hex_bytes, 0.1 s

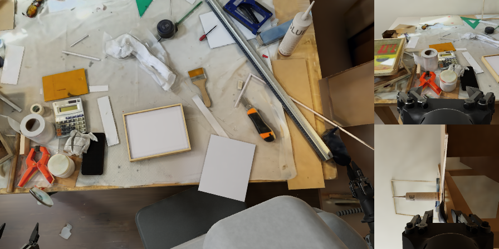R 569 1176 197, -29 1 96, 0 100 -1, 38. L -447 955 -2, -1 57 82, 100 0 1, 89. Camera 1193, 0 96 28, 100 0 0

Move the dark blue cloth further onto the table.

80880683380080080093B800800800800800800000
